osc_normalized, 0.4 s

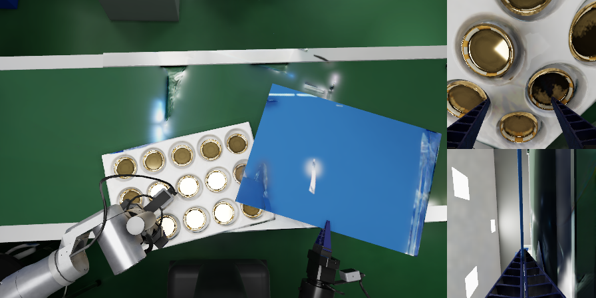R 232 -319 59, 95 -31 1, 1 1 -100, 4. L 244 187 20, 8 -5 -100, -70 -72 -2, 94. Camera 300 0 877, 18 -3 -98, 0 -100 3

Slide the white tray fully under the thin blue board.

[0.002, -0.002, 0.002, -0.001, 0.001, -0.006, 1.00, -0.124, -0.355, -0.005, -0.001, 0.003, -0.205, -0.82]
